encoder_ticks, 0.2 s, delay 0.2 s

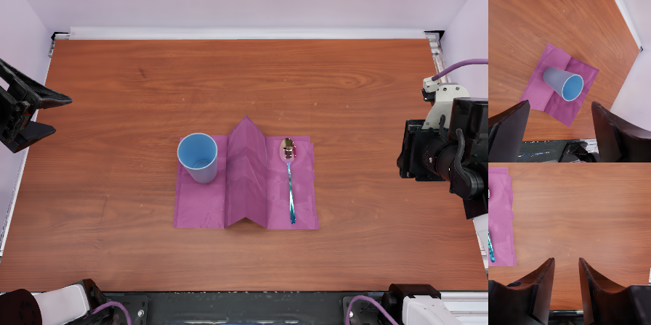R joints 0 62 66 -55 0 -1, 267 -306 225, 62 -1 -79, 0 -100 1, 26. L joints 22 81 94 -69 30 -30, 317 328 312, 64 -27 -72, 45 -62 64, 64. Camera 1 2 851, 38 0 -92, 0 -100 0
2043,2753,2796,1426,2051,2037,26,2303,2965,3119,1263,2393,1706,64

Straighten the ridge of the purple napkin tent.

done
